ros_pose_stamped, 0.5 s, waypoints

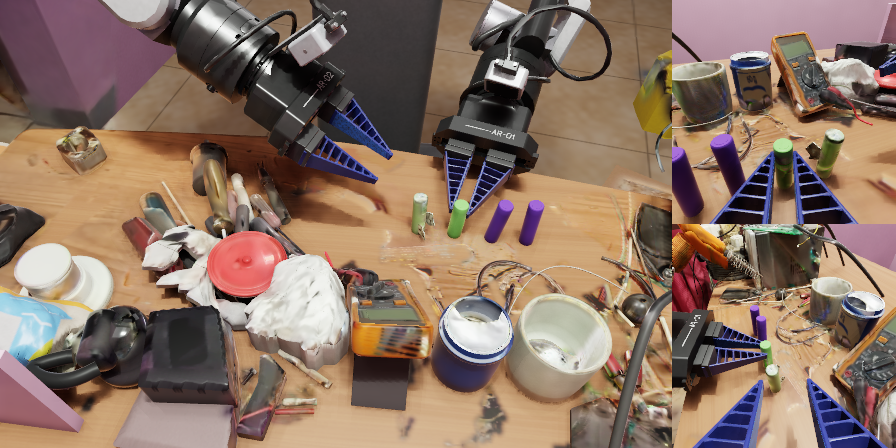R 264 0 104, 31 87 -39, 94 -34 0, 40. L 263 100 43, 94 -30 -15, -30 -95 0, 18. Camera 674 4 501, -63 -8 -78, -11 99 -1
right_pose: {position: {x: 0.2641, y: 0.0003, z: 0.1038}, orientation: {x: -0.681, y: -0.479, z: -0.454, w: 0.318}}
right_gripper: {position: 0.0395}
left_pose: {position: {x: 0.2631, y: 0.1002, z: 0.0431}, orientation: {x: 0.750, y: -0.116, z: 0.643, w: 0.101}}
left_gripper: {position: 0.0179}

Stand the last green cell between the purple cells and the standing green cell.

right_pose: {position: {x: 0.2634, y: 0.0007, z: 0.1035}, orientation: {x: -0.682, y: -0.479, z: -0.453, w: 0.319}}
right_gripper: {position: 0.0401}
left_pose: {position: {x: 0.2618, y: 0.1017, z: 0.0414}, orientation: {x: 0.752, y: -0.113, z: 0.642, w: 0.101}}
left_gripper: {position: 0.0298}
